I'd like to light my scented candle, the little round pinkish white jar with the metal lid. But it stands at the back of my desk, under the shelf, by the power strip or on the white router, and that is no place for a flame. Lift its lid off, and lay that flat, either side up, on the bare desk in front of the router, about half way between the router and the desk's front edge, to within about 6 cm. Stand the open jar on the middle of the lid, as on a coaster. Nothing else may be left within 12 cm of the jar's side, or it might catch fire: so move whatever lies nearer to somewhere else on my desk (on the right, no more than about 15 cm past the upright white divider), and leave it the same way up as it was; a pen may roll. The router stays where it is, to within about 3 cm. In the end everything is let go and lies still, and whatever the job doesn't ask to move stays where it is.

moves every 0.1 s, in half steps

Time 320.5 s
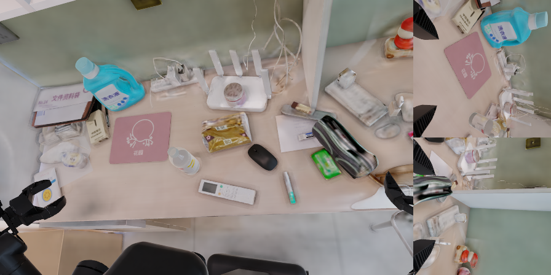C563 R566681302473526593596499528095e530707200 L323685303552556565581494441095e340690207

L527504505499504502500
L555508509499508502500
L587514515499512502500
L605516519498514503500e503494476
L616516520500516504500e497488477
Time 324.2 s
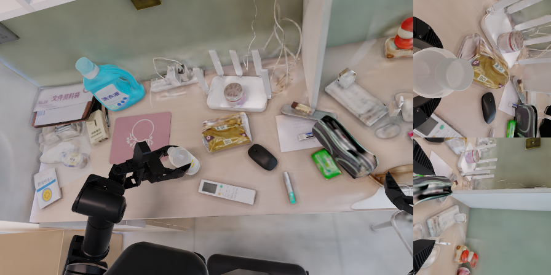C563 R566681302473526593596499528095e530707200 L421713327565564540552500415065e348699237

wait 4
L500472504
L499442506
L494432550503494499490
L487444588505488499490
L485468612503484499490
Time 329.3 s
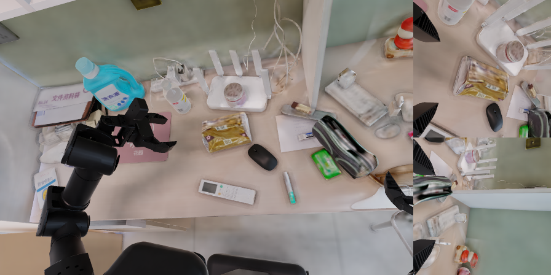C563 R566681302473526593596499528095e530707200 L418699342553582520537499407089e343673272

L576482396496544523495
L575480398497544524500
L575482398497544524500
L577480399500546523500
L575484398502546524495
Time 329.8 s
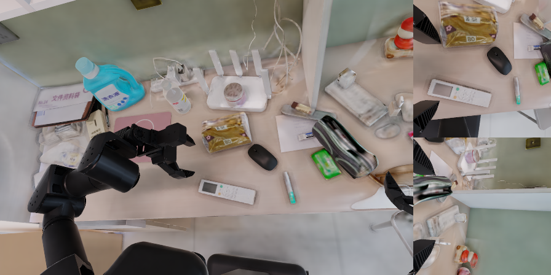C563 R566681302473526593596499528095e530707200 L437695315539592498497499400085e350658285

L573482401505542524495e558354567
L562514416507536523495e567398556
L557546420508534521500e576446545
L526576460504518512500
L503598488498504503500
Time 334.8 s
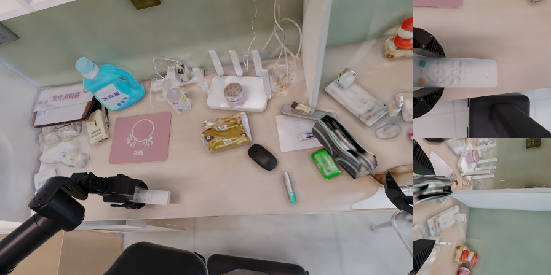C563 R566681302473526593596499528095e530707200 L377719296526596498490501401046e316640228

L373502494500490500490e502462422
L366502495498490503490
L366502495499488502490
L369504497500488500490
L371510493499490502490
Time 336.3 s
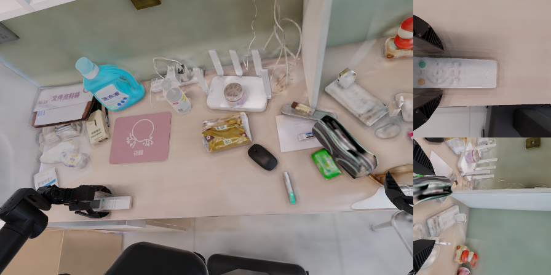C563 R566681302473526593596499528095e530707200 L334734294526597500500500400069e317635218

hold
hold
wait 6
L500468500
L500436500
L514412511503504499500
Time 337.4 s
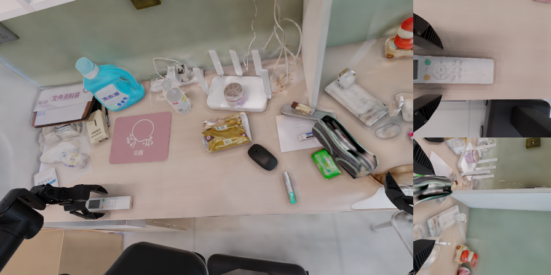C563 R566681302473526593596499528095e530707200 L334727293526596499501498400070e317634216

L533404515504506500500
L572430524503512502500
L604458529503518502500e496492535
L626480531502522501500e493498559
L626494526501520503500
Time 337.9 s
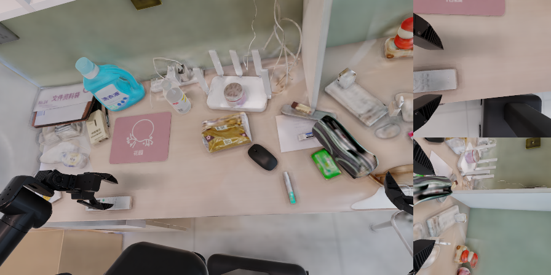C563 R566681302473526593596499528095e530707200 L357714299524597497489500401070e317633222

L631496527500522500506
L628496527502522501506
L627496529502522501506
L627494529502522501500
L626492531502520501500
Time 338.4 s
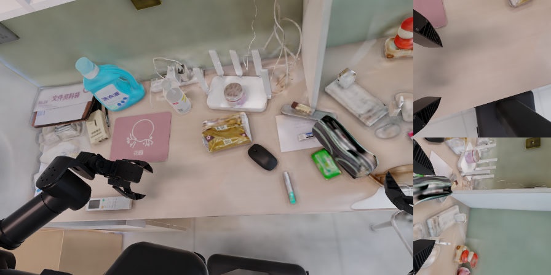C563 R566681302473526593596499528095e530707200 L389714306522597492472499404077e320642248

L629492530502520501500
L629492530503522499500
L626492531503522499500e575562608
L623494532502520501506e589562604
L631500527500518500506
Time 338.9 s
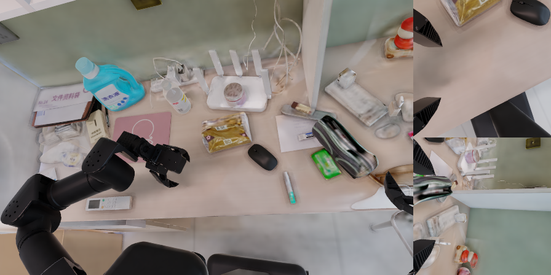C563 R566681302473526593596499528095e530707200 L418713313520598490456500410078e335654274

L627498529502518501507
L624494530502520501500
L623494532502520501500
L624494534502518501500
L623496532502518501500
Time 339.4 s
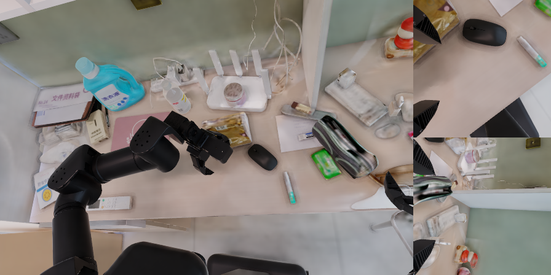C563 R566681302473526593596499528095e530707200 L454713320517598487440500420085e367657294

L622494533503518502500
L620500532503518502505
L618504533503518502505
L581528525501512503505
L545548518502506501500
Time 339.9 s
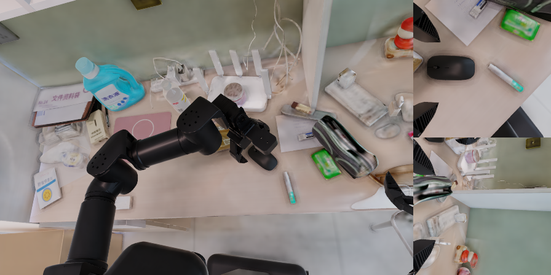C563 R566681302473526593596499528095e530707200 L481716326514598487429501430089e394656300

L515536509
L503512499
hold
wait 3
L502528501
L503558499
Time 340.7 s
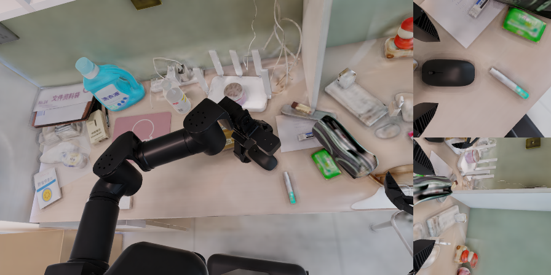C563 R566681302473526593596499528095e530707200 L482723328514598487428501430090e396659299

L501570494
L501560494497502501500
L501546494
L500538496
L502522497499500502460
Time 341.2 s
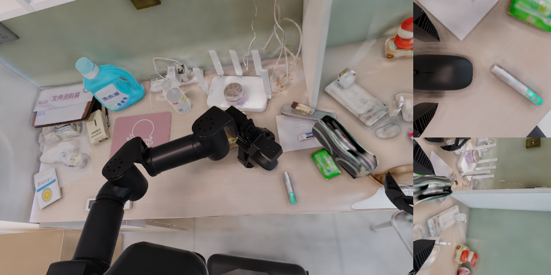C563 R566681302473526593596499528095e530707200 L483735327514598486428500431088e398664297

L499508497499500502460
L501502498500500500460
L501502498500500500460
L499502497500500500460
L499502497500500500460
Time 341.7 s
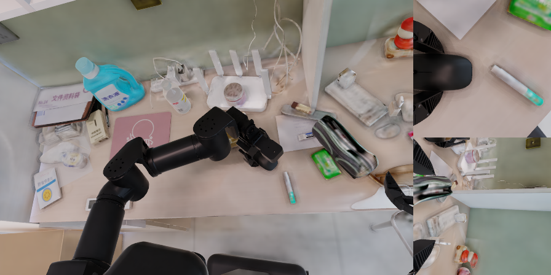C563 R566681302473526593596499528095e530707200 L483735326513598486428500431058e398664297

L500502500500500500460
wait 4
L498470499
L498438499
L487414478501494498490
L472412453503488499490
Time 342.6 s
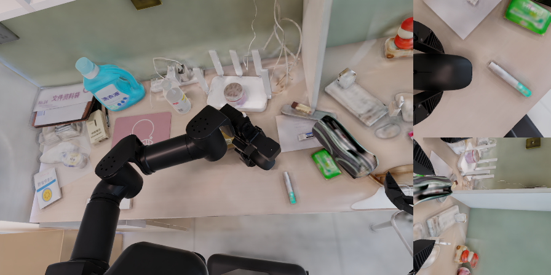C563 R566681302473526593596499528095e530707200 L480725323513598486431499428058e393661298

L442442433501484498490
L419468429501480498490
L393488453500478500490
L383492477501482498490
L377496499501480498490
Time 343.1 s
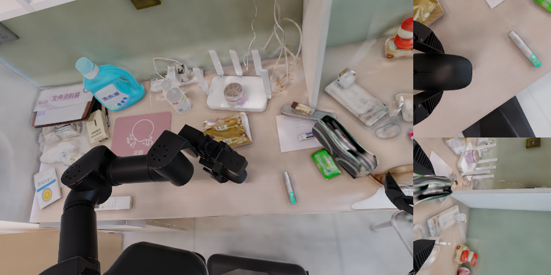C563 R566681302473526593596499528095e530707200 L455719312516598490446500416058e367661293

L378496502501482498490
L376498505500482500490
L378498506500482500490
L378498506501482498490
L378498506501482498490
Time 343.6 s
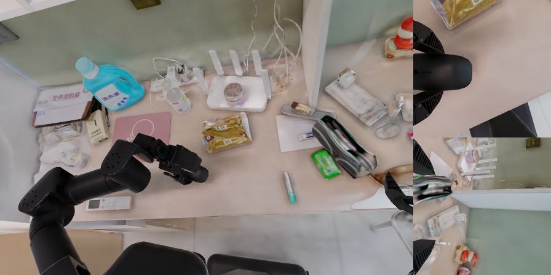C563 R566681302473526593596499528095e530707200 L422720314518598493461500408058e340658277

L376498505500480500490
L375498507500480500490
L377498508500482500490
L374498509500480500490e446466414
L373498510500480500490e456462418
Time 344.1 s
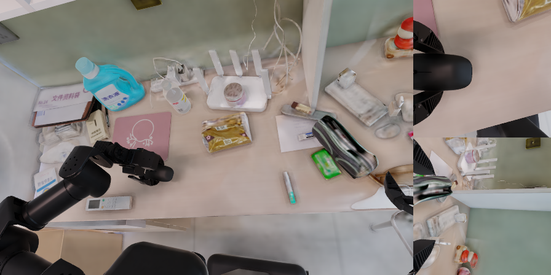C563 R566681302473526593596499528095e530707200 L390720316519598495478500403058e323649256

L374500509500480500490
L371498509502480501490
L371498509502480501490
L374504509500480500490
L377508508499480502490
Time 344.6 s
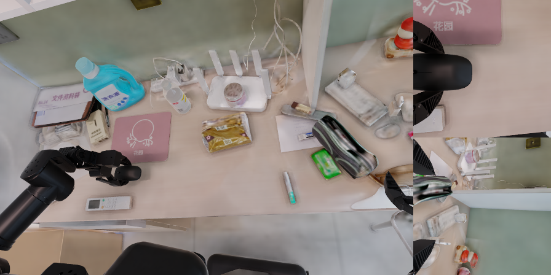C563 R566681302473526593596499528095e530707200 L357721318519598499495500400058e318638241

L409534504499486502490
L444558504500490500490
L479558497
L497544498
L504532500
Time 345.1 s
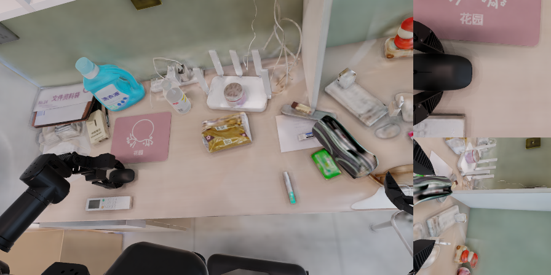C563 R566681302473526593596499528095e530707200 L347732319519598501501500400058e317639241

L503528499
L502516501500502500525
L504504500500502500525
L504500500500500500522
L504498500500500500511
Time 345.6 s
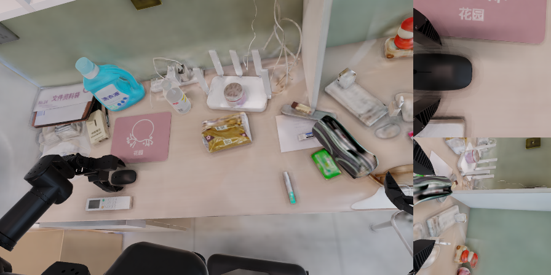C563 R566681302473526593596499528095e530707200 L347735319519598500501500400079e318640242

hold
hold
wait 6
L499470502
L499438502
L511412509
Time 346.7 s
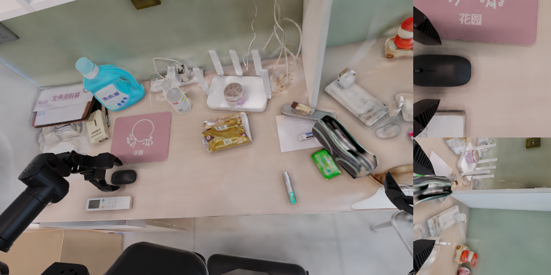C563 R566681302473526593596499528095e530707200 L348727318519598499501499400082e318639241

L525402513501500498500
L558416523498498496500
L582434535497496498500
L611456541496498495500
L619468543496498495500
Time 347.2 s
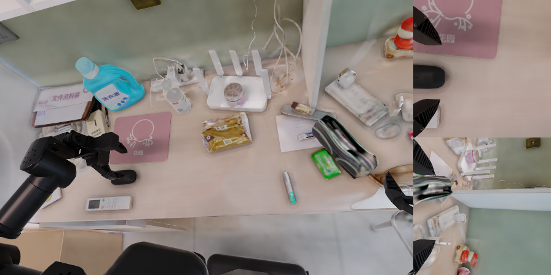C563 R566681302473526593596499528095e530707200 L366711325521598495504494400082e321643250

L620476541493498496506
L620476541494496494506
L619476543496494495507e566550593
L617478542495496497505e575536593
L621480539492496493505
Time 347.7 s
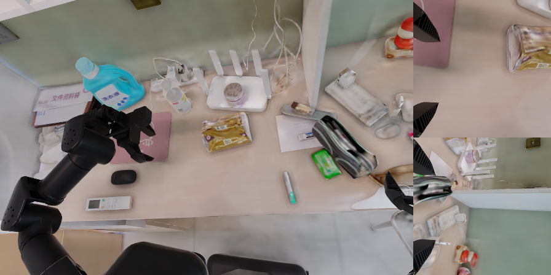C563 R566681302473526593596499528095e530707200 L398705335525596490508487401090e337655275

L614478543493494496500
L615486545492496498500
L614494547492496498500
L611506552489494498500e607478566
L608512553488496497500e614472559
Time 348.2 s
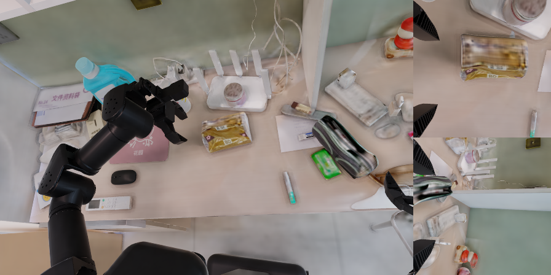C563 R566681302473526593596499528095e530707200 L428704346529594482511478403092e363654294

L601516558488496500500
L598524558488494500500
L581524548488496500500
L564520538491496499500
L531510523e562478505
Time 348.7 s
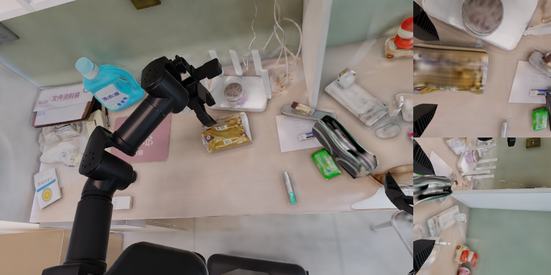C563 R566681302473526593596499528095e530707200 L450709357531592474513469406092e393650301

L504502509e517484503
L490498508
L495500504
L496502502
L496502502
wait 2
L506522494500502500500
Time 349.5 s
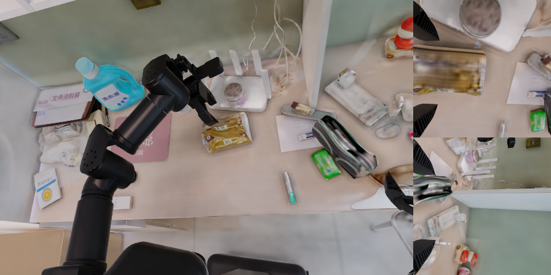C563 R566681302473526593596499528095e530707200 L450710359530592474514469406092e395649301

L513544487500504500500
L518554478
L521550477497506501500
L517538482
L512530488
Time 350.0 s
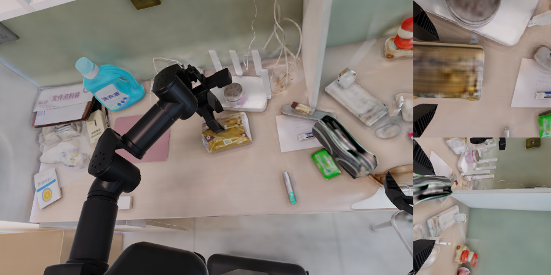C563 R566681302473526593596499528095e530707200 L454720355529592473511469405092e396654300

L508524491e497502501
L509524489e497500501
L502512497502500501493
L501502498500500500493
L501500498500500500486
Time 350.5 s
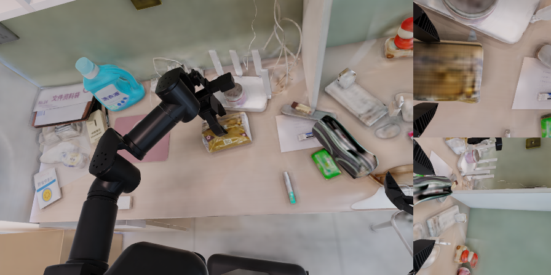C563 R566681302473526593596499528095e530707200 L455723354529592473511469405089e396654300

L500502500500500500486
L501502498500500500486
L499504497500500500486
L499504497500500500486
L499504497500500500493
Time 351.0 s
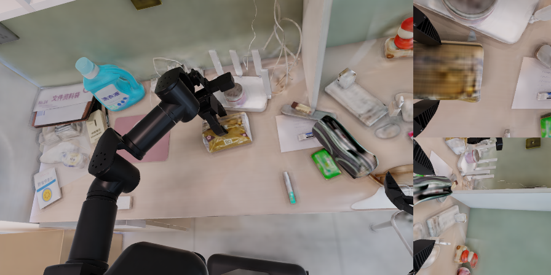C563 R566681302473526593596499528095e530707200 L455723354529592474510470405083e396654300

L499504497498500499493
L499504497498500499493
L499504497
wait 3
L491498483
L483496469
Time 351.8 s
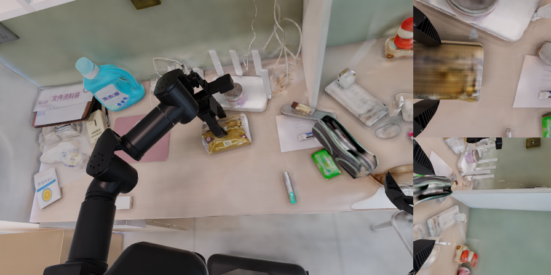C563 R566681302473526593596499528095e530707200 L454723352529592474511469405083e392655300

L475496452
L470496440
L466498433
L463500429
L461502428499502502490
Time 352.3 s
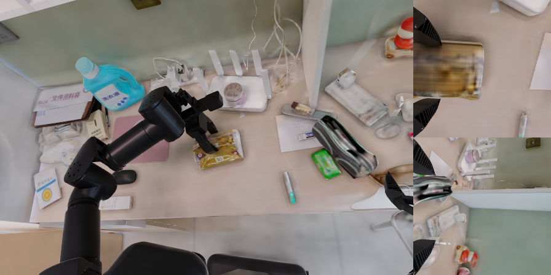C563 R566681302473526593596499528095e530707200 L445723337529592474511470405081e373659296

L461502428
L457502432
L448504434498500499486
L441506439498500499493
L437506442497500501486
